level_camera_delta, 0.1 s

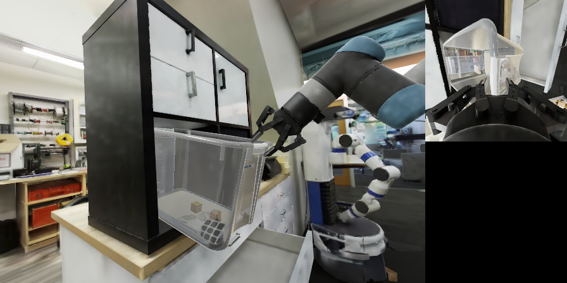R 141 -1 486, -64 62 46, 50 79 -37, 46. Camera 281, 0 -4 100, 100 6 0

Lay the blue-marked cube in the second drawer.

R509483493496500495499
